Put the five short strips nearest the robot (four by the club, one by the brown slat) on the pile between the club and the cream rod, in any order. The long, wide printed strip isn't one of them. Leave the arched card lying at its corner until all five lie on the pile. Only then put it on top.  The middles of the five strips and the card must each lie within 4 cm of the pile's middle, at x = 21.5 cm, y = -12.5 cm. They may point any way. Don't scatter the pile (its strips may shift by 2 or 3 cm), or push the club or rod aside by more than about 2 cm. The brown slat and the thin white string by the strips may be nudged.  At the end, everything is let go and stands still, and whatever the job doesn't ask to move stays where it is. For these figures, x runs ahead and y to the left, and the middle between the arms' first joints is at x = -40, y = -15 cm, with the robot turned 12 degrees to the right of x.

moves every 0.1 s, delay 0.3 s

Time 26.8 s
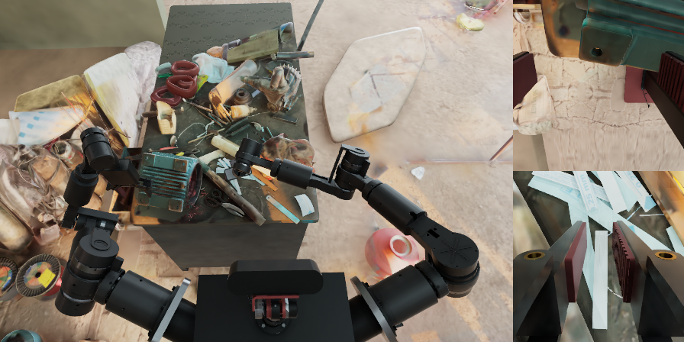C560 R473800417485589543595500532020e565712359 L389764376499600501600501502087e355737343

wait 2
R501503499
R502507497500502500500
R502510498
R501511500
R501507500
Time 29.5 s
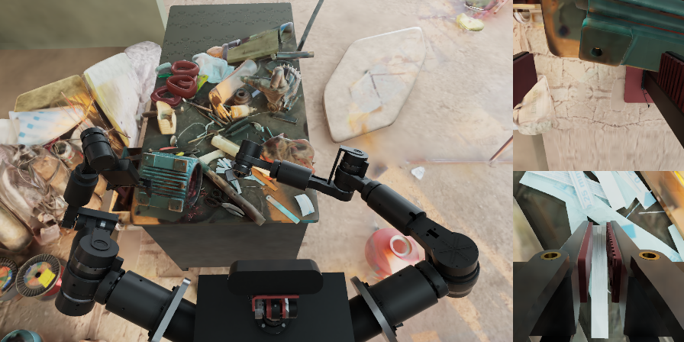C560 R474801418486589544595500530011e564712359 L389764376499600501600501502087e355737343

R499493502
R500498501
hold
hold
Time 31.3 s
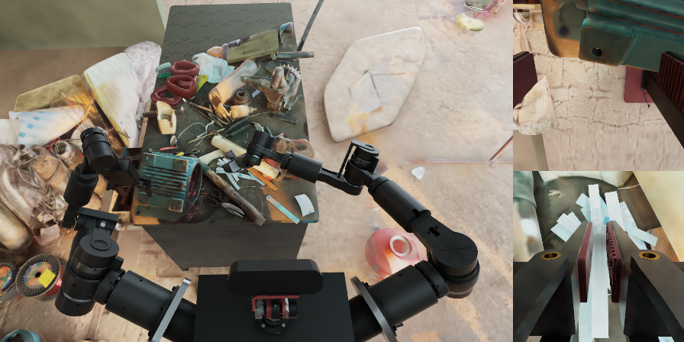C560 R465795429466582546581500559011e573713364 L389764376499600501600501502087e355737343

R493500511503492502500
R494501512503492502500
R495501509502494502500
R496505508
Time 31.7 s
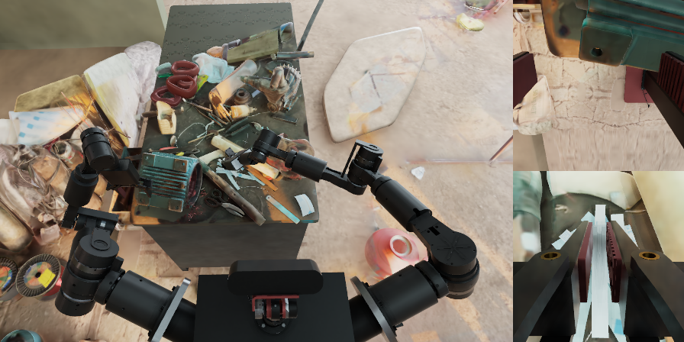C560 R462795434457578545572499570011e576715365 L389764376499600501600501502087e355737343

R495507508
R496507506
R497505502
R498504500
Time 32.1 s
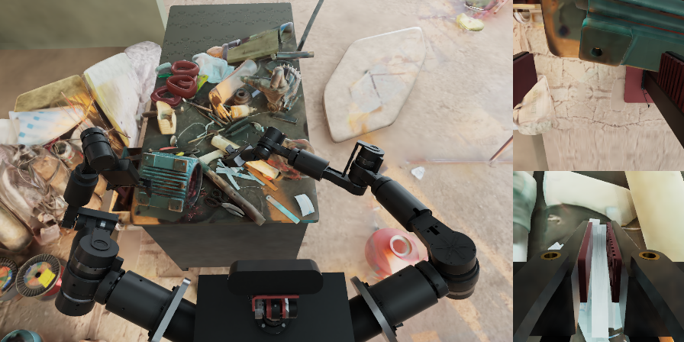C560 R461798438455578544569499572011e576716364 L389764376499600501600501502087e355737343

R499502500500500500514
R500501500500500500514
R500500500500500500510
hold
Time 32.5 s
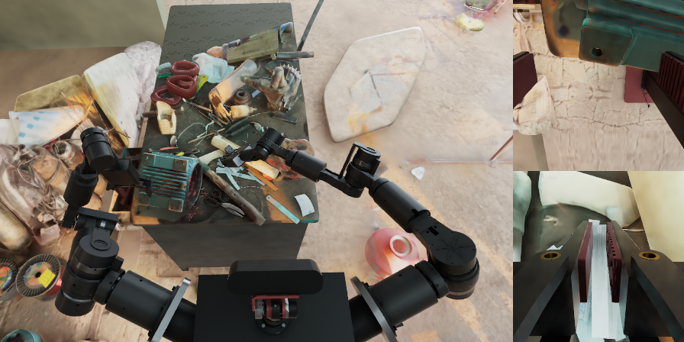C560 R460799438455578544569499572013e574716363 L389764376499600501600501502087e355737343

hold
hold
hold
R500494500
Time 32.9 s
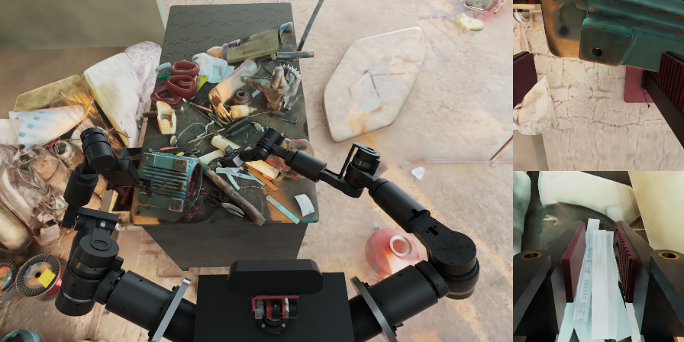C560 R460799438455578544570499572022e574716363 L389764376499600501600501502087e355737343

R500488500
R499486500
R500488500
R503489498499502499500
R505489496498503498500
R504487495498503498500
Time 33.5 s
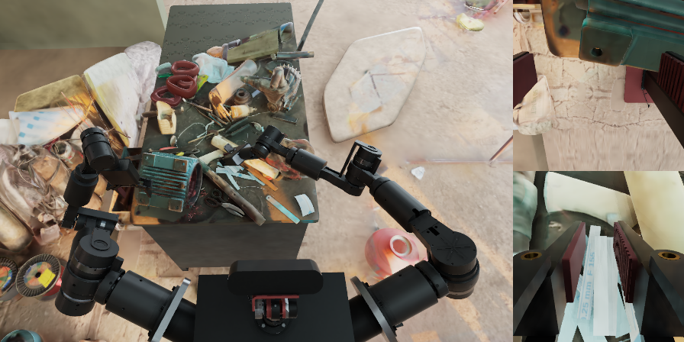C560 R460794438455578544569500572022e574714364 L389764376499600501600501502087e355737343

R505487495498504498500
R505487495498504497500
R505487496498504497500
R504489497498503498500
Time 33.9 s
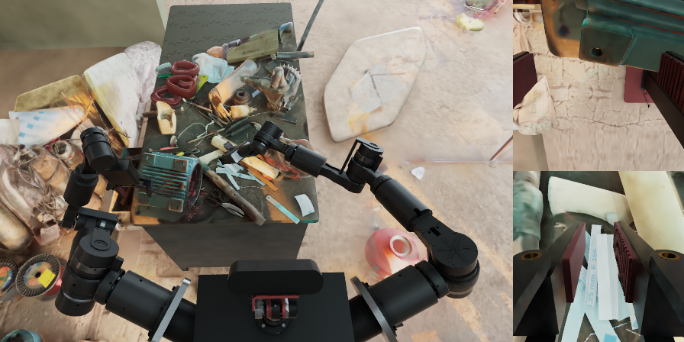C560 R462790436459580543574501568022e573711365 L389764376499600501600501502087e355737343

R502494498
hold
hold
hold
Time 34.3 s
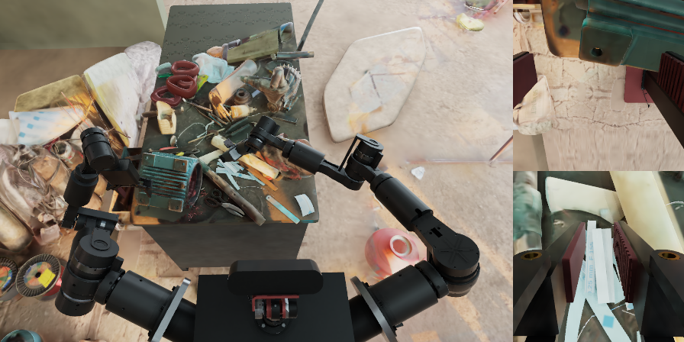C560 R464786435464583543576499565022e572708365 L389764376499600501600501502087e355737343

R501504495499502500500e500502499
R505514482497505498500e498505497
R509524469495508496500e497508496
R511528462495509496500e496510494
R511524465496508496500e498510495
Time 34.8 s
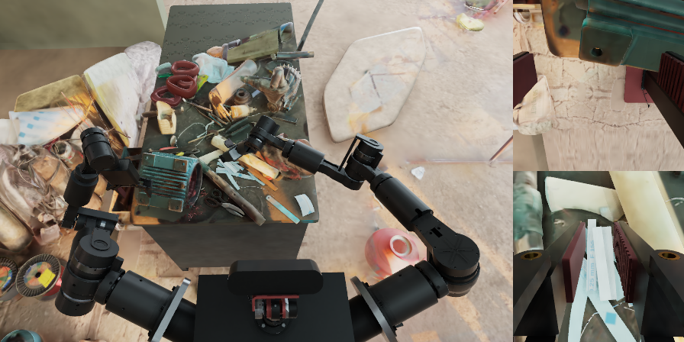C560 R465787432466584543579501561022e571708365 L389764376499600501600501502087e355737343

R508516477498505497500e498507496
R503506491e500503499
R501501498
hold
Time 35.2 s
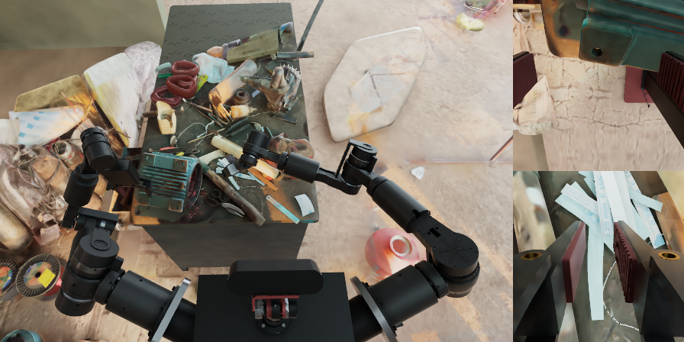C560 R469797419475588541586500551022e570711363 L389764376499600501600501502087e355737343

hold
hold
R500506501
R500512501
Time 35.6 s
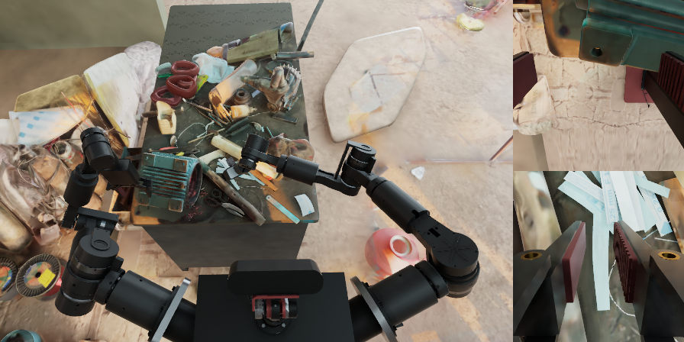C560 R469797418476588541586500551022e570712362 L389764376499600501600501502087e355737343

R501515500500501500500
R501509500
R500508500
R499510500
R500508499
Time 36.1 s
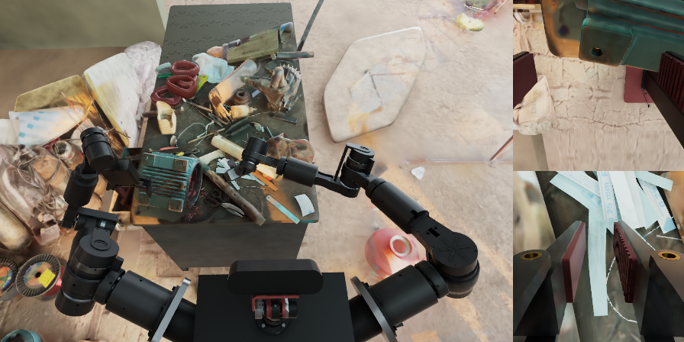C560 R470801419476588541586500550022e570714362 L389764376499600501600501502087e355737343

R500504499
R500502500500500500495
R500501500500500500495
R500500500500500500495
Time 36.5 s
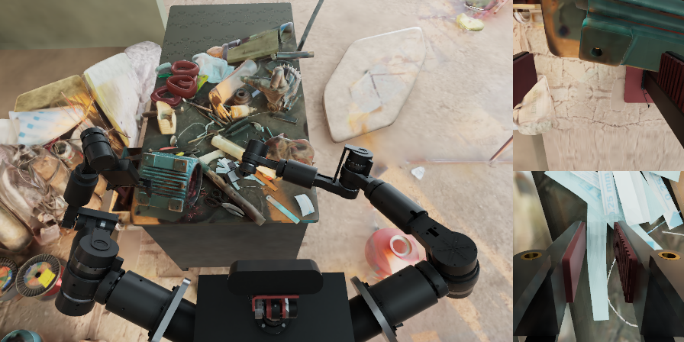C560 R470804419476588542587500550022e569715361 L389764376499600501600501502087e355737343

R500500500500500500495
R500501500500500500495
R500501500500500500495
R500500500500500500495
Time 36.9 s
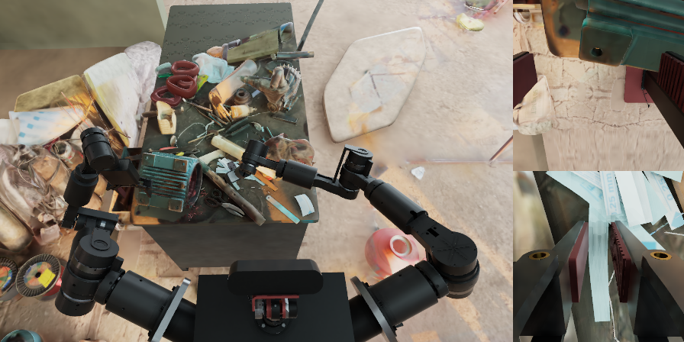C560 R469804419476588542587500550015e569715361 L389764376499600501600501502087e355737343

R501500500500500500495
R501500500500500500495
R500500500500500500495
hold
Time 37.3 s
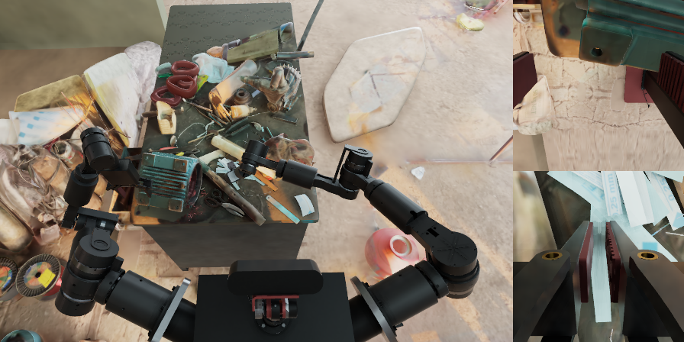C560 R469804419476588542586500550005e569715361 L389764376499600501600501502087e355737343

hold
hold
R500497500493499505509
R500496500486498509500
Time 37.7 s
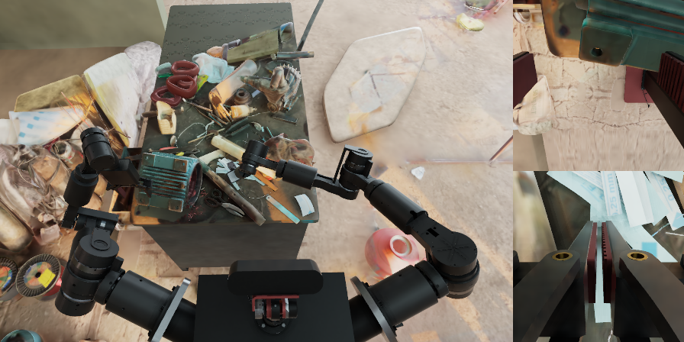C560 R469804419476588542586500550003e570715361 L389764376499600501600501502087e355737343

R504496501485497510500
R505496499487496511500
R507498497492493509500
R509501494496490506500
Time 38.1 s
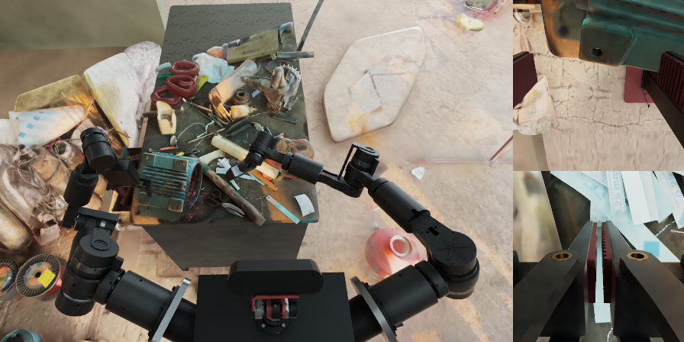C560 R469803418466590527583515554004e576717364 L389764376499600501600501502087e355737343

R506501496498493503500
R505501497500495502500
R505501495502494502500
R505501494502494501500
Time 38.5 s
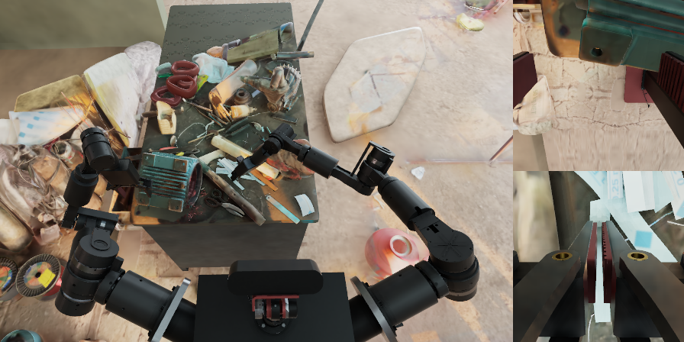C560 R473803416455588514573527562004e586721367 L389764376499600501600501502087e355737343

R504501496502494501500
R502495498505497498500
R502490499508500494500
R499486500511499493500
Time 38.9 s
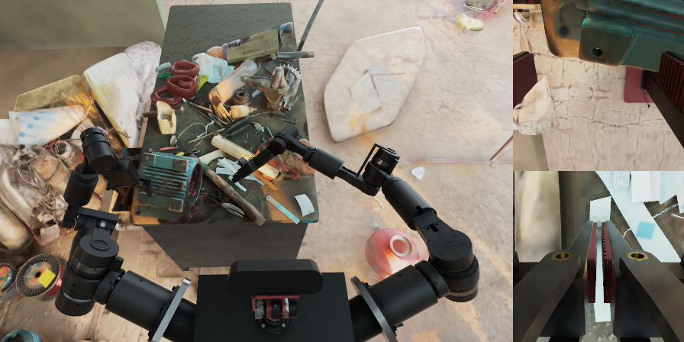C560 R474803414452587513567527569004e589721367 L389764376499600501600501502087e355737343

R496485501512499493500
R496488501509499494500
R497493500504499497500
R498497499
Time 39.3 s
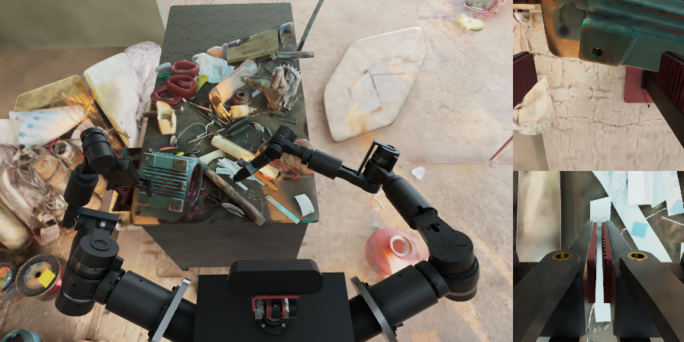C560 R475799414461588525570511571004e588719368 L389764376499600501600501502087e355737343

hold
hold
hold
hold
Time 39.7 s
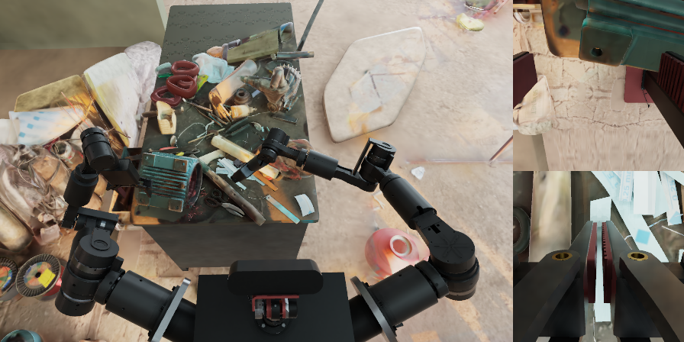C560 R473797413462588528569507572004e586717368 L389764376499600501600501502087e355737343

hold
hold
hold
hold
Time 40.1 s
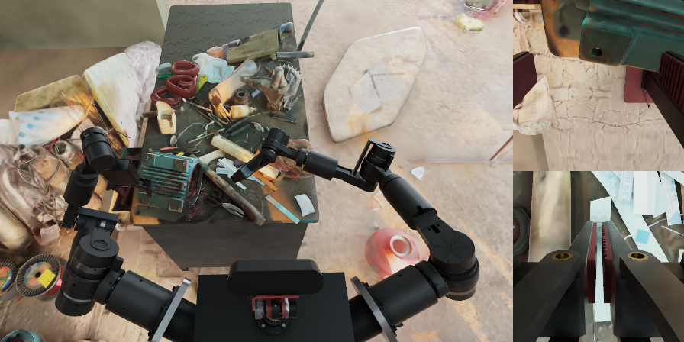C560 R473797413462588528569507572004e586717368 L389764376499600501600501502087e355737343

hold
hold
hold
hold
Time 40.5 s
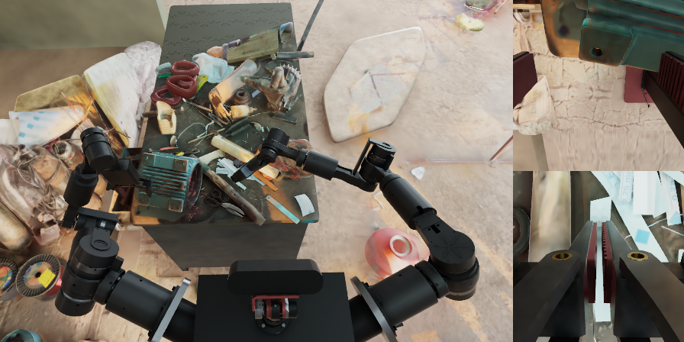C560 R473797413462588528569507572004e586717368 L389764376499600501600501502087e355737343

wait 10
R497500505502500501500
R493499510503501501500
R492500512503501501500
R492500512503501501500
R492499512503501501500
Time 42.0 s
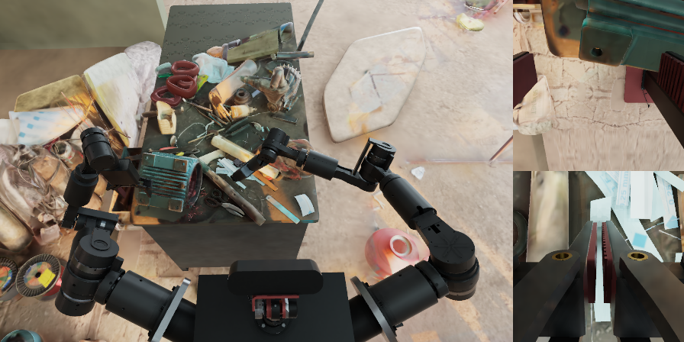C560 R473797416462588530570506571004e585717368 L389764376499600501600501502087e355737343

R492499511503501501500
R493500509503501501500
R493500510503501501500
R492499511503501501500
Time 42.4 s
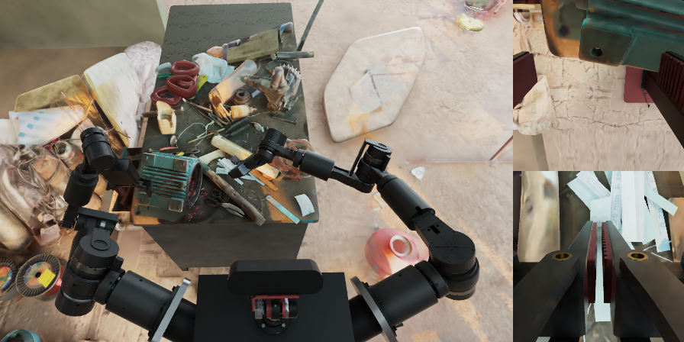C560 R469797420462586534571503570004e582716367 L389764376499600501600501502087e355737343

R492499512503501501500
R492499512503501501500
R492499512503501501500
R492499511503501501500
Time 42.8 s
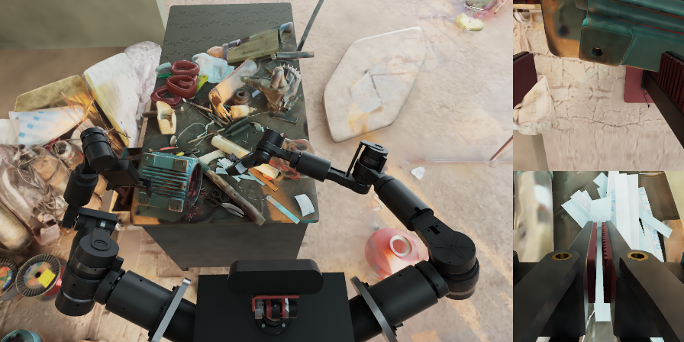C560 R466797425461583539572501569004e579716366 L389764376499600501600501502087e355737343

R493499509503501501500
R493504508
R494508508
R496507506
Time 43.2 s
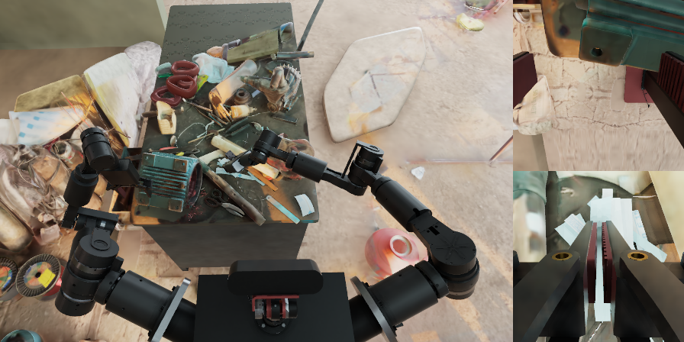C560 R463797430460581543573499568004e575716364 L389764376499600501600501502087e355737343

R498505502
R499504500
R499502500500500500520
R500501500500500500520
